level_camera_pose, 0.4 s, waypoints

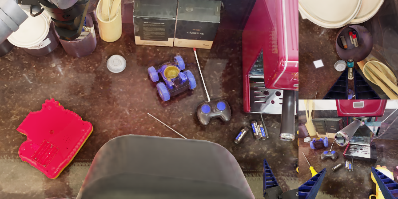R 313 807 155, -21 28 94, 98 1 21, 103. L -168 784 481, -1 97 22, 23 -22 95, 13. Camera 931, 0 94 34, 100 0 0
R578702289479528594598501521103 L458696370499597522523478595013

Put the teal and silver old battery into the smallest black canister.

L450700378496597524504476597000
